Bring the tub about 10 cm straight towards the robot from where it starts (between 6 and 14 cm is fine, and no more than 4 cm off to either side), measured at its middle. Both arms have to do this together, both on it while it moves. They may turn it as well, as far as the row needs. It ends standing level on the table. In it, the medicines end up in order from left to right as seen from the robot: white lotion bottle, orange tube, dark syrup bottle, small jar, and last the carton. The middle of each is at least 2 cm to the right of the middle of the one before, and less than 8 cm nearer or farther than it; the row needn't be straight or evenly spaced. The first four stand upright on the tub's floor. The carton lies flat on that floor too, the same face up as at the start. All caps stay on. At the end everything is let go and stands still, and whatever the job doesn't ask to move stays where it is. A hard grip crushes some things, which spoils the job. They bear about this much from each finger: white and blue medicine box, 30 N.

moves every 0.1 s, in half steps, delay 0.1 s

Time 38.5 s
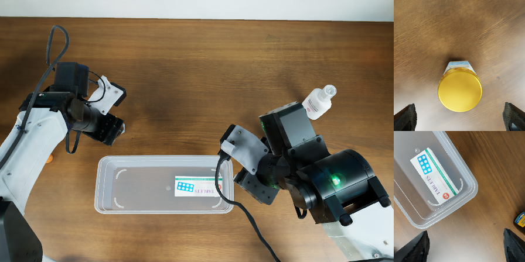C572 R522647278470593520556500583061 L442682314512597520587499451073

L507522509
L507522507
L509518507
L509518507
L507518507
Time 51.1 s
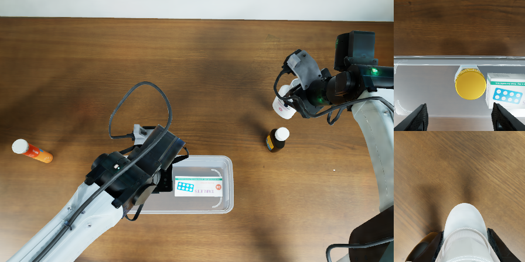C572 R553664324469590531578505563034 L472669281498597524600501502054

R440406503522484502490 L469448513510496497500
R436408497520482502490 L457452511508494497500
R421408492520478502490 L447450510508494497500
R438412499520482502490 L463454511510496497500
R439414495520484502490 L463458511510498497500
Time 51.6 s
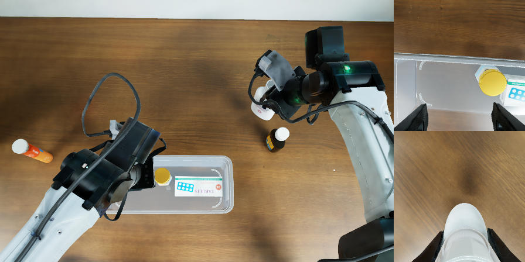C572 R538660322465590527569505573034 L463663282496597525600501509054

R435414491520482504490 L455462510510496499500
R423414486518478505490 L443460509510494499500
R439416491518482505490 L458466505508498499500
R439416491521484506490 L458472505506498500500
R435422485519482507490 L452474506506496500500
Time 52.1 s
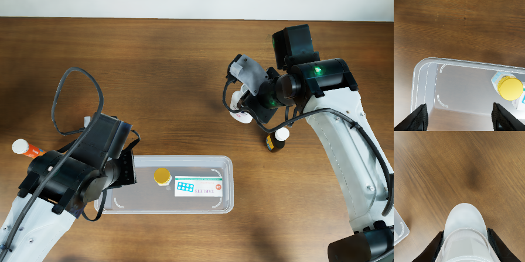C572 R524657318462590523559504581034 L454659283495596528599501514054

R420420478517478507490 L442472507508494499500
R439420485517482507490 L458474503508498499500
R441422485519484507490 L458476501506498500500
R436430479517482507490 L454480502506496500500
R423430470515478507490 L442478503506494502500
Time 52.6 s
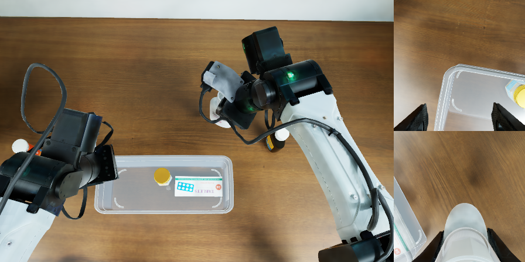C572 R511654314460590518548504587034 L444657285493595529598501520054

R440430479515482509490 L460480501506498502500
R442432479515484509490 L458480501506500502500
R440436473513482509490 L454480502508498501500
R427434466513478509490 L442476505508494501500
R442438475513482509490 L460478503508498499500
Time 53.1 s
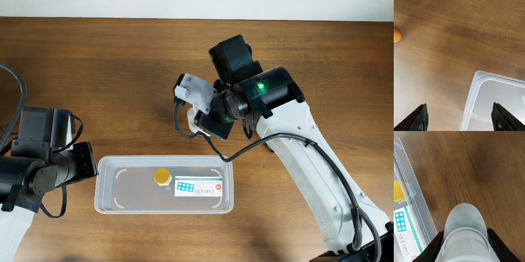C572 R498652307458590514536503593034 L434655285490595530596502527054

R444442472511482509490 L460478505508498501500
R439446469509482507490 L457476510510498501500
R427444460509478509490 L445472512512496501500
R441450471509482509490 L459472511512498501500
R445460470507484507490 L461470511512500501500
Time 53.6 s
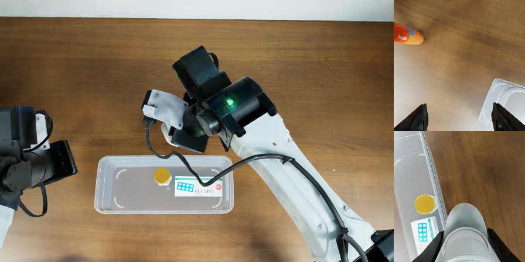C572 R485648298455589509523502597034 L424655285488595530594502533054

R441460465505482508490 L455468516512498501500
R430458457505478508490 L443466517512496503500
R445458466507482507490 L459470515512498503500
R445458466507484509490 L461474515510498503500
R443458462507482509490 L455476516508498501500
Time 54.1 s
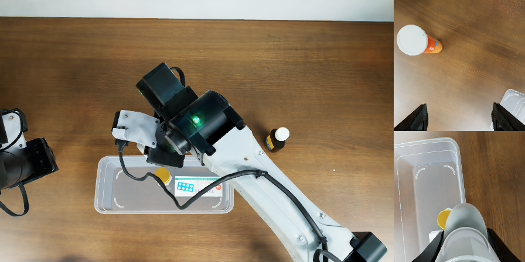C572 R474647290454589503511502599034 L415653286485594532592501538054

R432456451505480508490 L445474516508496503500
R447460464505484508490 L459476515508498503500
R449460464505484508490 L465478515508500503500
R447460460505484508490 L461478517508498503500
R440458455505480510490 L455480518508496503500
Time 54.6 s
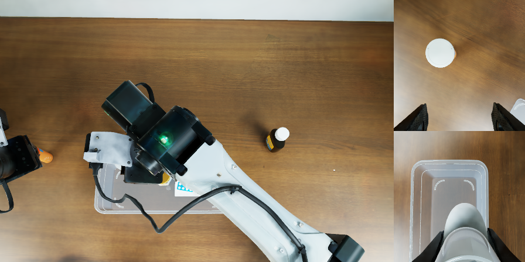C572 R463646280454589498498502600034 L406651287483593533590501543054

R453460464505484510490 L467482515508500501500
R462468471503488508490 L477490516508502501500
R466474477503490508490 L482496520508502501500
R466478475503490508490 L483500517506502502500
R468478474503490508490 L487506511
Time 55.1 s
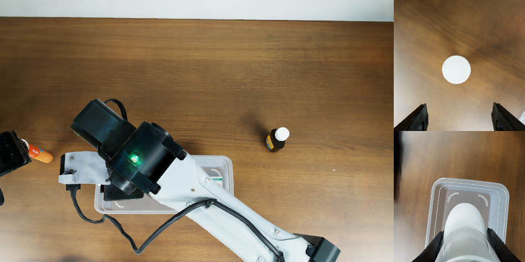C572 R455646272455589493489502599034 L401652289482592535589501545054

R477478488505494510490 L489508509
R484480499505496512490 L493510507
R490484505505498510490 L494514502
R500494500502498506490 L496516500
R500494498500498506490 L498518500
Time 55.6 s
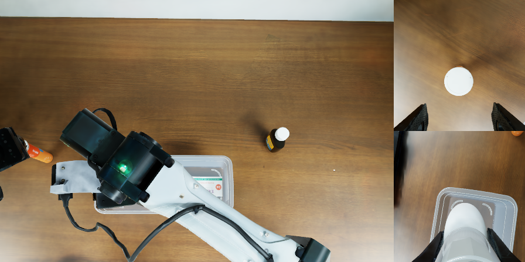C572 R451649270454589492486501599034 L399652292481591537589501545054

R500492498503498508490 L498518500
R500484500503498508490 L498516500
R502476498503498508490 L500512498
R500466498503498510490 L500510496
R500466498503498510490 L500510496
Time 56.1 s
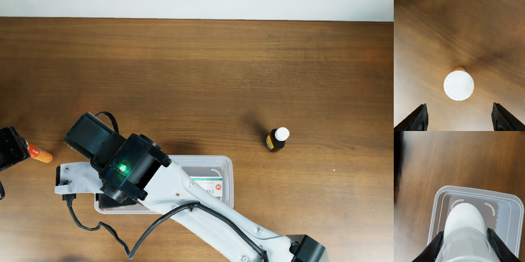C572 R451653270455589491486502599034 L399654292481591537589501545054

R500466498503498510490 L500508496
R500464500503498510490 L500508496
R500466498503498510490 L500506496
R500466498503498508490 L500504498
R500470498505498508490
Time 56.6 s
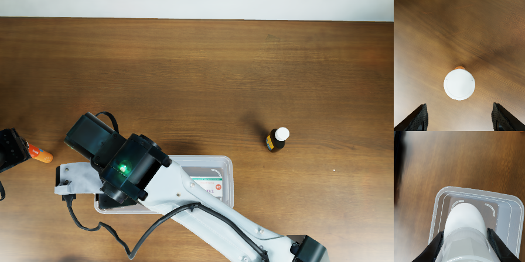C572 R451652270454589491485502599034 L399655292482591536590500544054

R500480500
R500490500
hold
R500504502
R500504502
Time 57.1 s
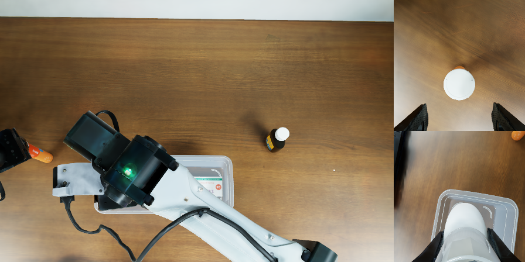C572 R451648270452587492484500599034 L399655292482591536590500544054

hold
R500504500
R500504500
R502504502
R502504502
R500504500
hold
R498528498498496498490 L496514504500500500511
R498554498498494498490 L495528508500498500511
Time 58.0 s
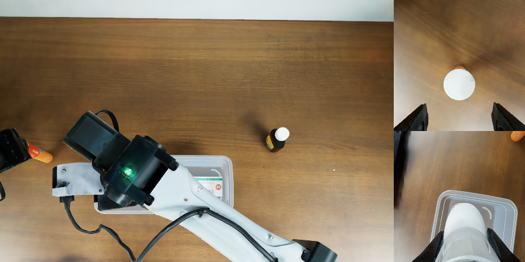C572 R451648270451587493484500599034 L398655292482591537590500544057

R500578496498494496490 L495540508498500500505
R502586494498494496490 L495542508
R504574494 L494534506
R504564494 L496528506
R504552494 L496524506
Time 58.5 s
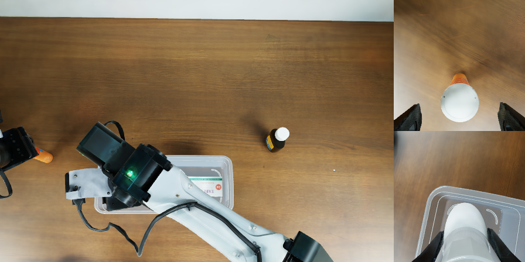C572 R450663270452587491481499598034 L397662295482591537590500544064

R502544494 L496522504
R502538496 L498520502
R502534496 L498516502
R502526496 L498512502
R502524496 L498512502
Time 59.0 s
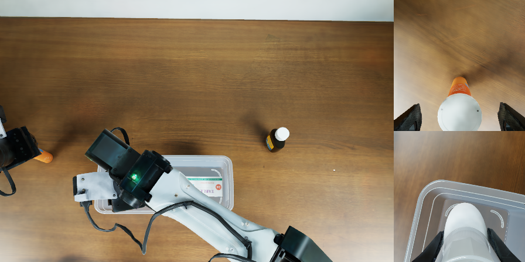C572 R451671270452587492481499598034 L397665296482591537590500544064

R500524498 L498514502
R498528498 L496516502
R500532496 L496518504
R500534496 L496518504
R502532496 L498514502
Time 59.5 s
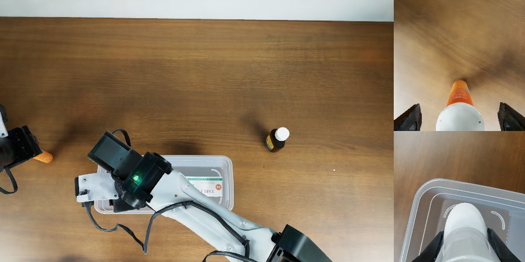C572 R450673270451587492481498598034 L396667297482591537590500544064

R502528496 L500508498
R502526496 L500506498
R500524496 L500504498
R500524496 L500504500
R500524498
R502520498
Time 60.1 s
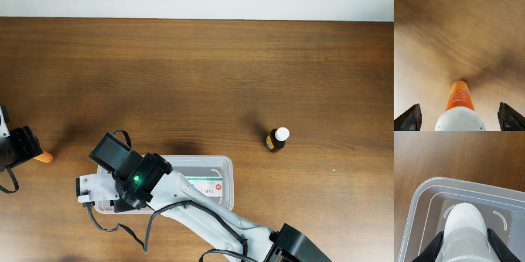C572 R450674270452587492481499598034 L396668297482591537590500544064

R500512498
R500502500
hold
hold
R500500500500500500514 L500500500500500500492
R500500500500500500514 L500500500500500500492
